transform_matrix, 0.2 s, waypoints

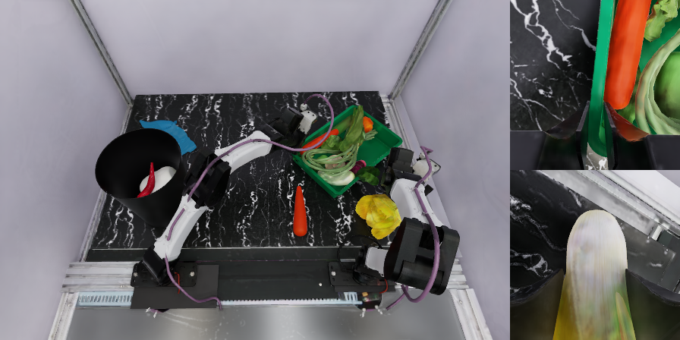R 220 -456 80, 22 -66 -72, -86 -48 18, 64. L 449 -136 60, 50 -53 -68, -71 -70 3, 16. Camera -183 8 936, 52 1 -86, 0 -100 -2
right matrix: 0.465 -0.858 0.217 0.220 -0.580 -0.481 -0.658 -0.456 0.669 0.180 -0.721 0.080; gripper: 0.064
left matrix: 0.491 -0.714 0.500 0.449 -0.474 -0.700 -0.534 -0.136 0.731 0.025 -0.682 0.060; gripper: 0.016

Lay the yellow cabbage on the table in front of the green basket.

right matrix: 0.471 -0.857 0.212 0.221 -0.597 -0.486 -0.639 -0.455 0.650 0.174 -0.740 0.071; gripper: 0.024
left matrix: 0.490 -0.714 0.500 0.451 -0.474 -0.700 -0.534 -0.136 0.731 0.024 -0.682 0.061; gripper: 0.000
